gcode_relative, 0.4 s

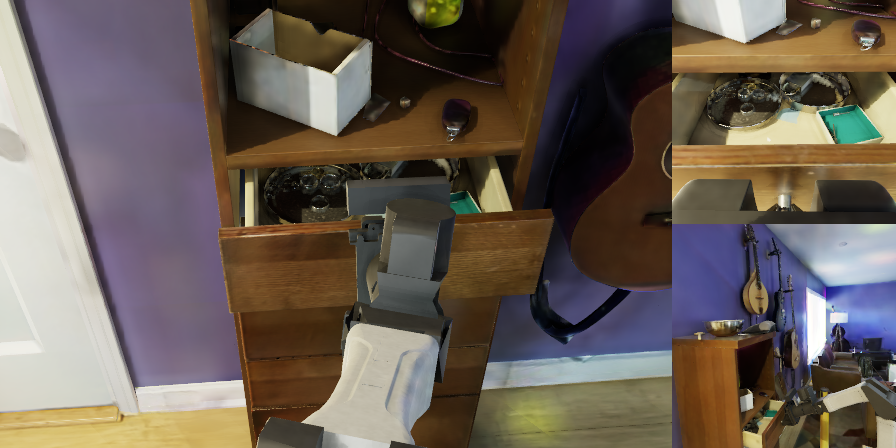R 448 -101 148, 90 -2 -44, -2 -100 1, 9. Camera -122 -2 806, 71 -6 -70, -8 -100 0

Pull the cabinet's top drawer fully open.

G91 G1 X-74.4 Y0.2 Z-0.1 A0.0 B0.0 C0.0 S0.0
